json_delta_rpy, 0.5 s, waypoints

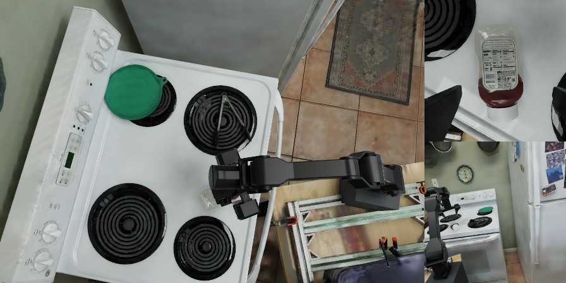R 477 123 125, 26 10 -96, 53 -85 5, 85. Camera 510 233 1153, 4 -22 -97, -98 -20 0

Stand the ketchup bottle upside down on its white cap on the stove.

{"arm": {"position": {"x": 19.6, "y": 15.3, "z": -96.8}, "rotation": {"roll": -1.6, "pitch": 9.3, "yaw": 5.2}}}
